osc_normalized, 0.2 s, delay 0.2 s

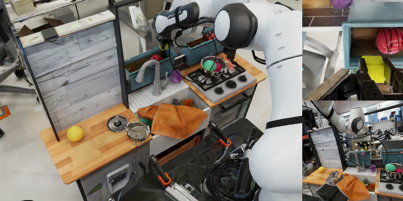R 809 -206 212, 38 2 -92, -2 100 1, 29. Camera -83 422 992, 59 -36 -72, -52 -85 0

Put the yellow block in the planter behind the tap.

[-0.001, -0.003, -0.041, 0.000, 0.000, 0.000, 1.00]
